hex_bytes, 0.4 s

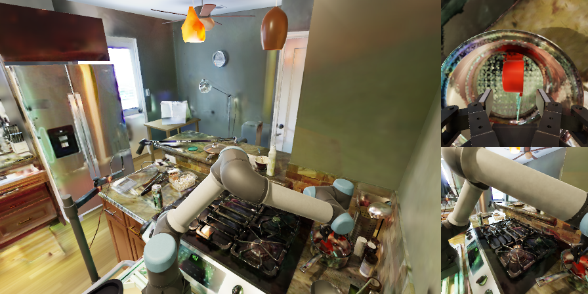R 518 768 726, 2 100 1, 96 -2 27, 53. Camera 1070, 0 39 92, 100 0 0

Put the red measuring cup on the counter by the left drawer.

8027F6A258207F87FB646
